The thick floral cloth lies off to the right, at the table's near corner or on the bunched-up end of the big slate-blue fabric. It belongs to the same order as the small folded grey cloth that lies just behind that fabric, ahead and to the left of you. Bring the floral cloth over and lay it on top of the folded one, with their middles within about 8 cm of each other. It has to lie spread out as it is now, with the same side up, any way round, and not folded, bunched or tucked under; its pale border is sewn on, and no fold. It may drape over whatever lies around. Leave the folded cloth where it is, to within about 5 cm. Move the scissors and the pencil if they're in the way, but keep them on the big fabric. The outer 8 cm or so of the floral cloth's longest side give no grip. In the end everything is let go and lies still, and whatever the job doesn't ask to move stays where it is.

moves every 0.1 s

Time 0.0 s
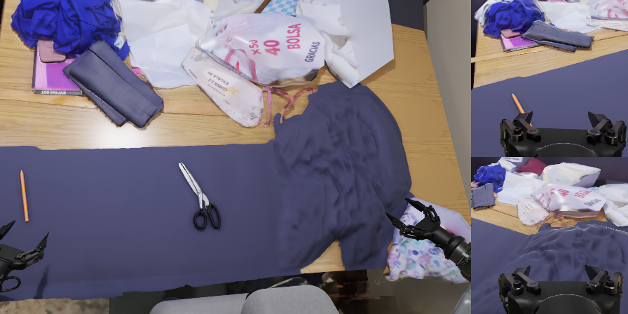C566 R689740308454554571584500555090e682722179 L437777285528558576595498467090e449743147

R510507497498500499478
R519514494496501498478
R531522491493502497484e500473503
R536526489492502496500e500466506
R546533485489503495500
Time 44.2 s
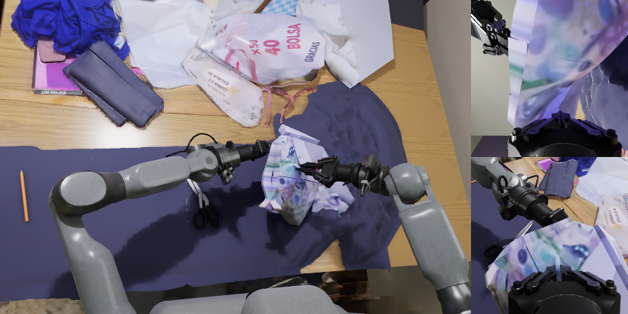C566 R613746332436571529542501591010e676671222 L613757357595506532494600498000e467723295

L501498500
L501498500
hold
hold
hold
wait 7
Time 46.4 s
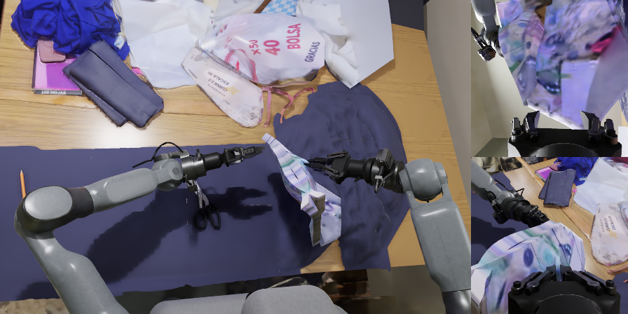C566 R614733332435570530543501590010e673668220 L589748346594474523522596518073e450730286

R501478501 L484490489509505487522e504508502
R501478501502500501492 L487488488507505487510e507503504
R501480502 L494487483504506489500
R501482501e490490498 L496485481501506490500
R501485501e489489499 L497483479500506489500
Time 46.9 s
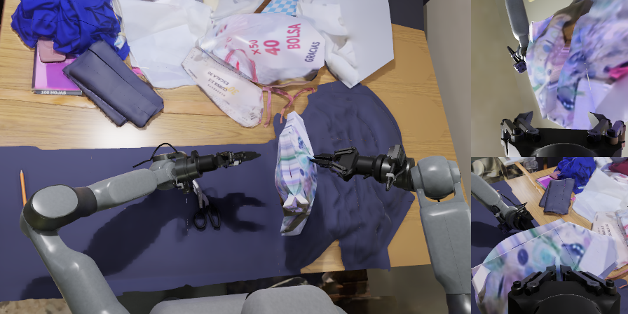C566 R614724332434569531543500590010e671665219 L584738339587451511545586525088e452734287

R502490501 L498480478500507489500e509498506
R501495501 L500490485500505494500e508494506
R500497501 L502500494
L501505498
L501504499
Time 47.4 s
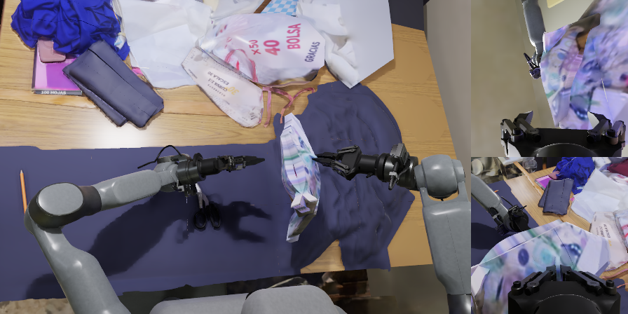C566 R615722332435569531543500590010e670664218 L584733334583444506553581523088e454733288

L501504499
L501504499
L500503499
L500502499
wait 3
L506496496495498499500
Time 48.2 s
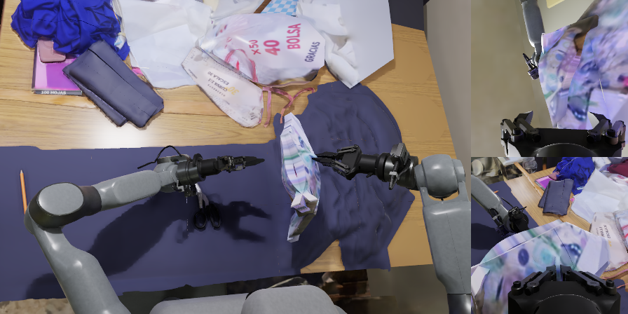C566 R614722332435569531543500590010e670664219 L585734334583445508553582522088e454733288

L512492492490495497500
L514487486489495496500
L514487486489496496500e506494504
L513486487489495495500e510491507
L516486484489496496500
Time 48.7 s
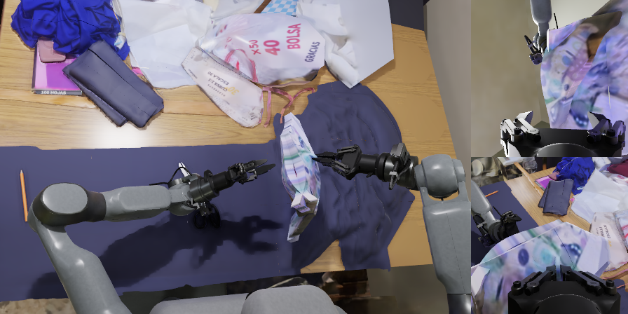C566 R614722332434569531543500590010e670664219 L590730331578442526556582513089e456733289

L516487485489496496500
L515486486489495496500
L509491490493498498500e510497506
L503495493e506492504
L500498500
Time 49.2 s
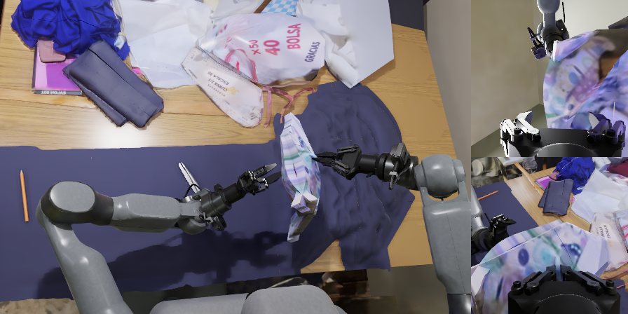C566 R614722332434569531543500590010e670664219 L596726327573444538559580505089e460733292

hold
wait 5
L501498501
L502497502
L503497502
L504497502500499499500e509489505
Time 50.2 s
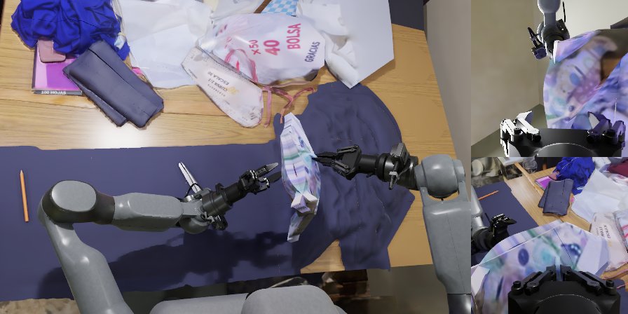C566 R614722332434569531543500590010e670664219 L596725327573443538560580505089e460732292

L504497503e510487506
L504497502
L502498503
L503497503
L503497503
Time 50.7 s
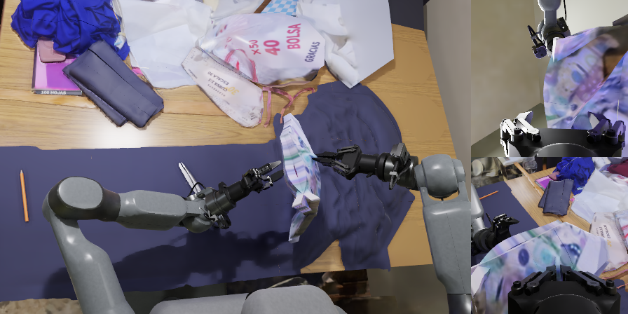C566 R614722332434569531543500590010e669664219 L598724328572443539560580505089e464729294

L503496503
L503496503e506493503
L502497502e505493503
L502498501
L503498502
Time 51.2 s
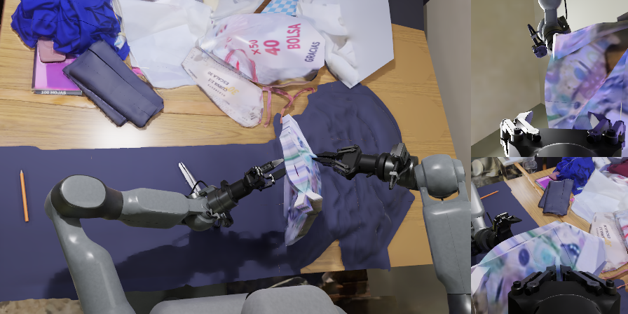C566 R614722332434569531543500590010e669664219 L599722329572443539560580505089e465727295

L503497502
L503496502
L503496503
L504496503
L504496503
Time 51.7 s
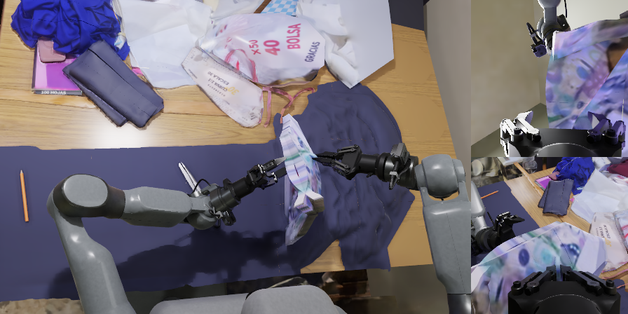C566 R614722332435569531543500590010e669664219 L601721330572443539560580505089e466726295

L502497502
L502496501
L503496502
L502496502
L499496501501500500489
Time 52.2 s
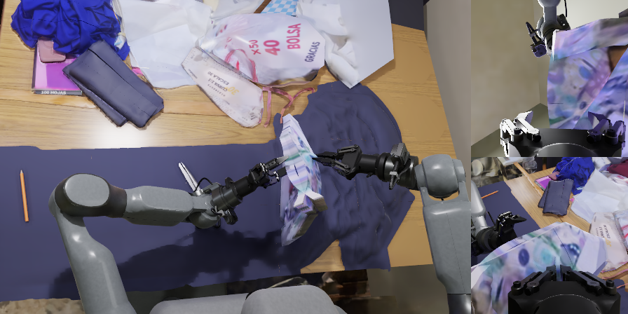C566 R615722332435569531543500590010e669664219 L602720331573443539560580505089e467726296

L498495501501500500489
L496496501501499499483
L495499500501499499489
L494500499500500500493
L494501499
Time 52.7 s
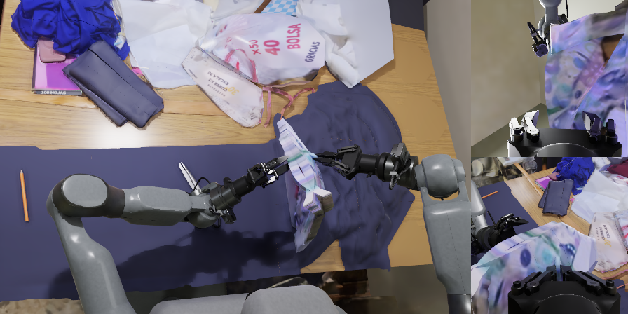C566 R614722332434569531543500590010e669664219 L600720331572443539560580505071e466726295

L496500499
L496500499501500500488
L495501499501500500489
L494500499501500499492
L494500498
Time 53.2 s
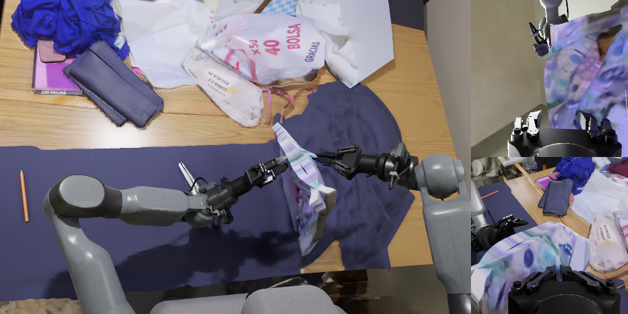C566 R614722332434569531543500590010e669664219 L599721331572443538560580506060e464726294

L496501499
L496501499500500500485
L496501498500500500485
L495501498500500500489
L496500498
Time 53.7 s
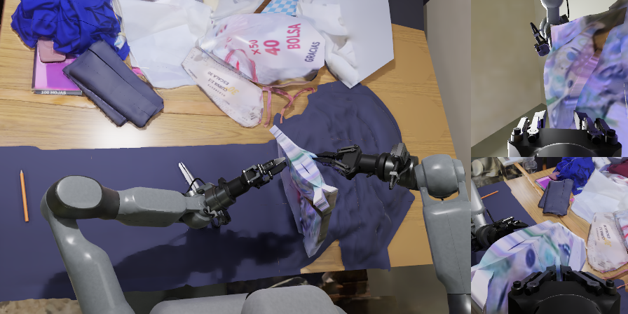C566 R614722332434569531543500590010e669664219 L597721330572443538560580506045e463726294

L497500499
hold
hold
hold
hold
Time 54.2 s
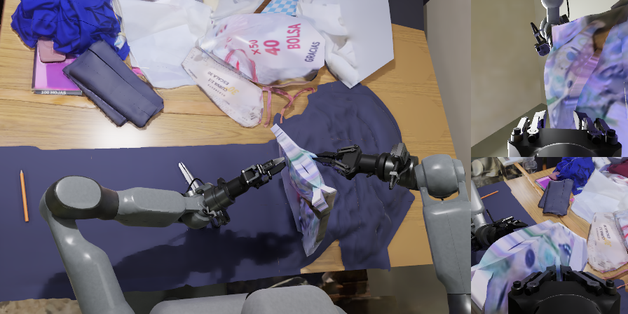C566 R614722332434569531543500590010e669664219 L596721330572443538560580506045e463726294

hold
hold
hold
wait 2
L501502500500500500512
L502504500500500500512
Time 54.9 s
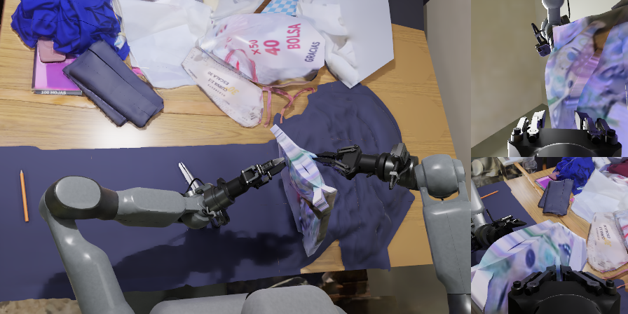C566 R614722332435569531543500590010e669664219 L596721330572442538560579506051e463726294

L504506501499500501523
L505507501499500501517
L505507502500500500524
L504508502500500500516
L503507502500500501515
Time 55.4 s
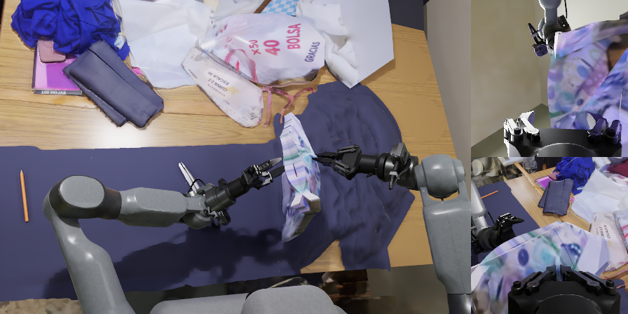C566 R614722332435569531543500590010e669664219 L598723330572442538561579506082e464727294

L503506501500500501507
L503504501
L502503501
L501502501
L501502501
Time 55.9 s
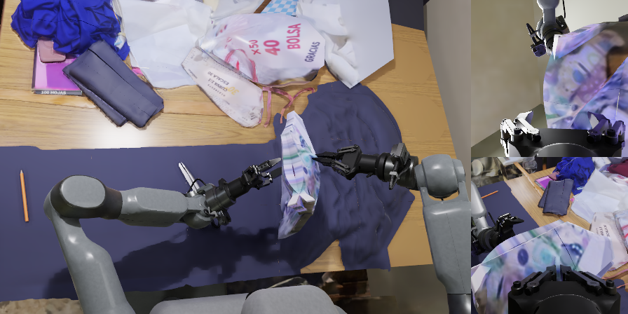C566 R614722332435569531543500590010e669664219 L598724330573443538560580506088e465728294

L501502501
hold
hold
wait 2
L501499501
L503498502
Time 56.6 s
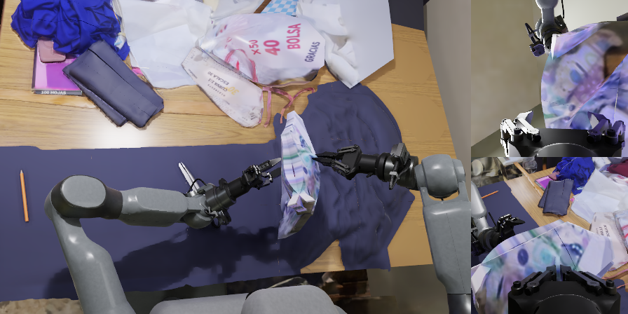C566 R614722332435569531543500590010e669664219 L599725331573443538560580506088e465728295

L503497503
L503496503499500500500
L502496503
L502495502
L503495503
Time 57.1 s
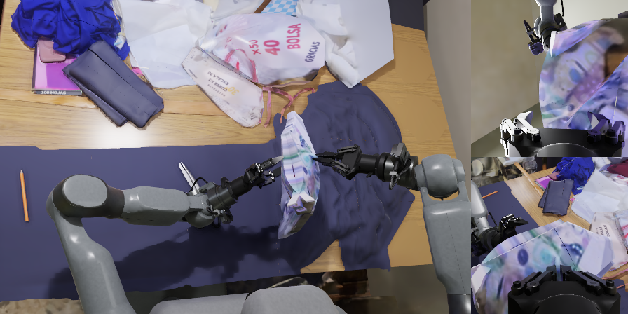C566 R614722332435569531543500590010e669664219 L600724332573444539559580504088e466727295

L503495504
L502495503
L502496503
L502496503
L501496502
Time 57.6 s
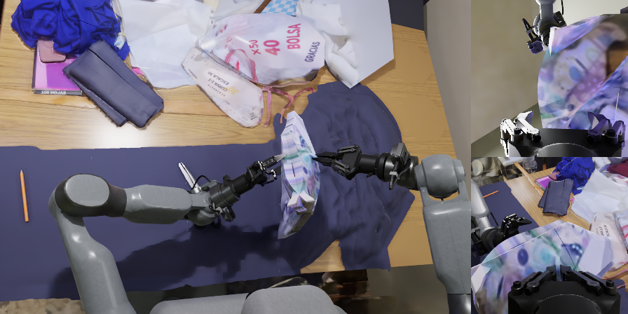C566 R614722332435569531543500590010e669664219 L601723333573444539559580504088e467727295

L500497501
L500497500
L500497500
L500498500
hold
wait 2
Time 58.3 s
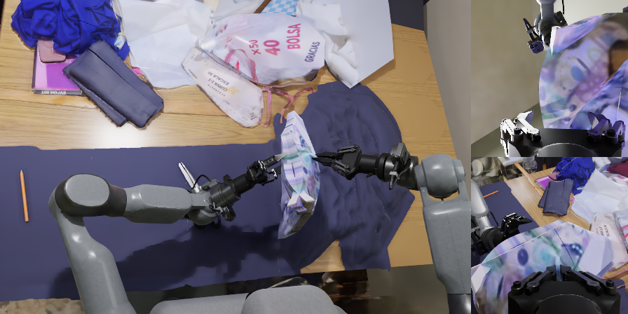C566 R614722332435569531543500590010e669664219 L601723333573443538560580505088e467727296

L500500500500500500460
L500500500500500500460
L500500500500500500460
L500499500500499500460
L500499500500500500460
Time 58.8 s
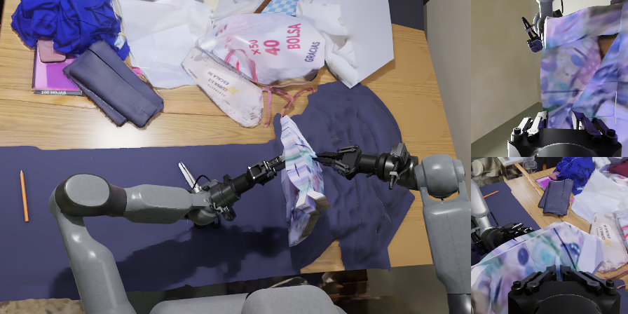C566 R614722332434569531543500590010e669664219 L601723334573444539559580505037e467727296

L500499499500500499462
L500499499500500499464
L500499499500500500464
L500499500500500500464
hold
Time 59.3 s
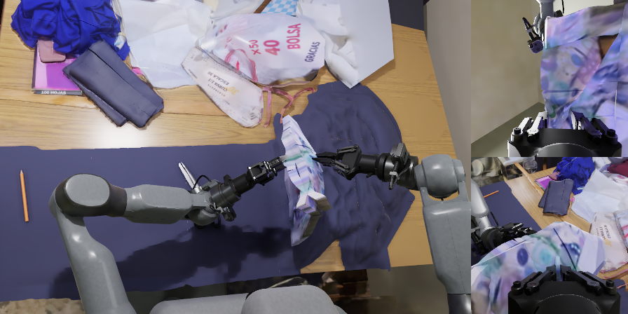C566 R614722332434569531543500590010e669664219 L601723334573444539559580505037e467727296

hold
hold
hold
hold
L499500500499501505490
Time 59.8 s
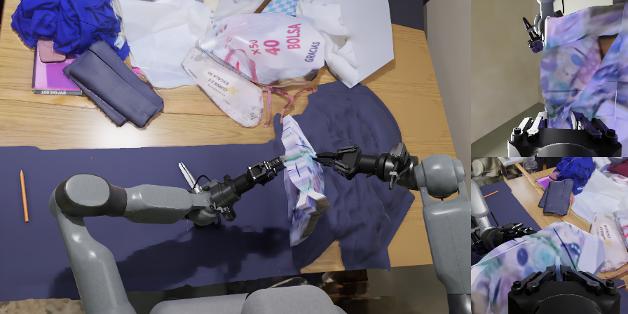C566 R614722332434569531543500590010e669664219 L601723334574445539559581504036e466725295

L498501499498502511490
L496501498497502516490
L496501498496503519490
L497499498498502513490
L497498498498502513490
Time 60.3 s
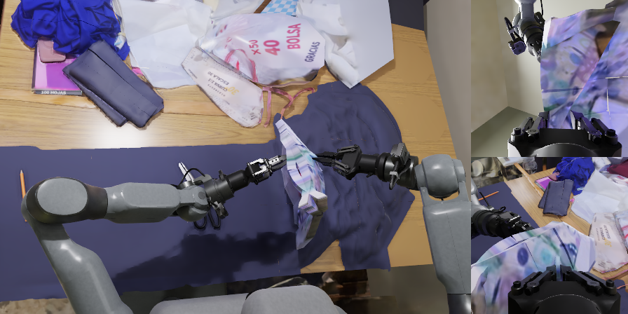C566 R614721332434568531543500590010e669664219 L600722333585465539539592498035e457711290

L496502499496502518490
L496498498498502515490
L496498498498502515490
L496501500496503519490
L497498499498502513490e492480485
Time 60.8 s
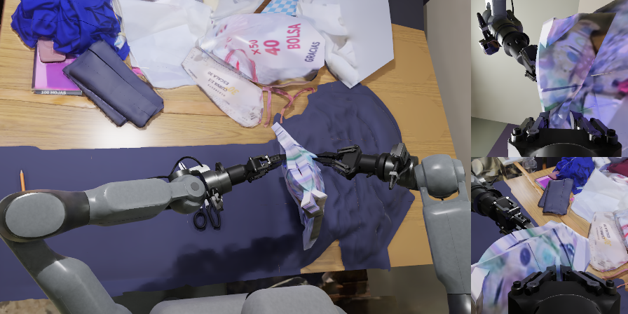C566 R615722332435569531543500590010e669664219 L598723332593497536508599489033e451693279

L498497500499501509490e495487490
L497500501497501511490
L498498501499501507490
L499500501500500502480
L499504501
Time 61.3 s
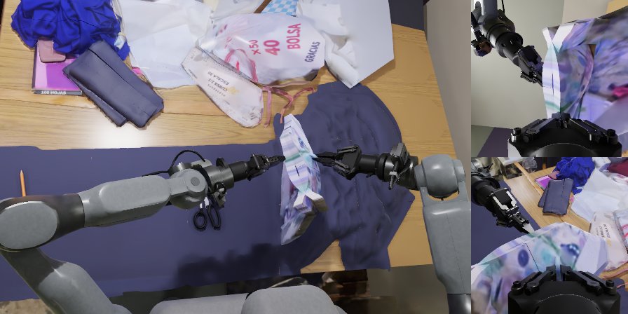C566 R615722332435569531543500590010e669664219 L598722332593507535497599487000e449688276

L500504500
L500504500
L500504500
L500504500
L500500500
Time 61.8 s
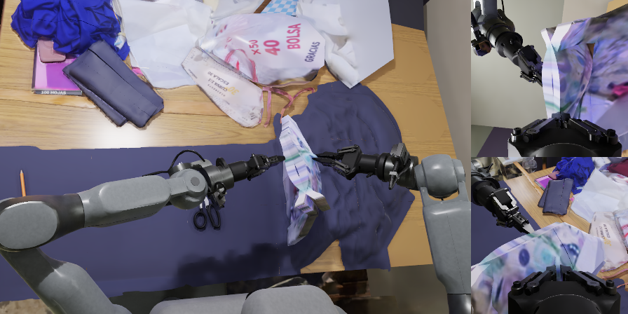C566 R615722332435569531543500590010e669664219 L598722333593507535497599487000e449688275

hold
hold
hold
hold
hold
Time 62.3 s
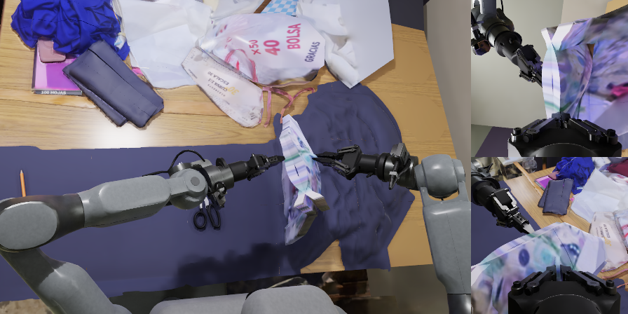C566 R615722332435569531543500590010e669664219 L598722333593508535497599487000e449688275

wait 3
L491499497501500499514
L482499494501500499507
R502501500 L475499492500500498511
R503502500 L473498493501499496506
R502499500 L481497496502499493515
